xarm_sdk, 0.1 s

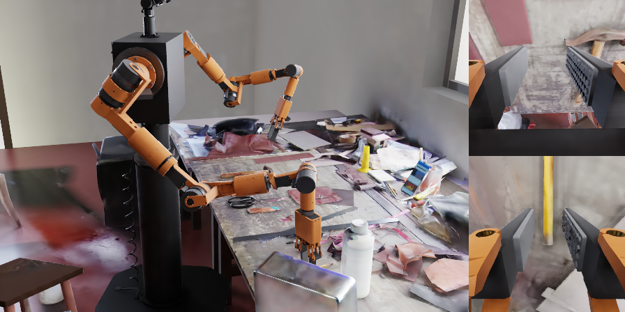R 558 -371 21, 6 5 -100, 61 -79 0, 27. L 408 542 145, -33 -10 -94, 31 -95 -1, 37. Camera 474 -1776 895, -10 93 -34, 99 10 0
right.set_servo_cartesian([557.5, -371.2, 21.5, -180.0, -4.4, 37.5])
right.set_gripper_position(312)
left.set_servo_cartesian([408.2, 541.8, 144.5, -179.6, 20.0, 17.9])
left.set_gripper_position(437)

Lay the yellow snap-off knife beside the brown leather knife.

right.set_servo_cartesian([557.3, -371.8, 20.4, -180.3, -4.0, 37.6])
right.set_gripper_position(44)
left.set_servo_cartesian([408.2, 542.0, 144.4, -179.7, 20.0, 17.9])
left.set_gripper_position(456)
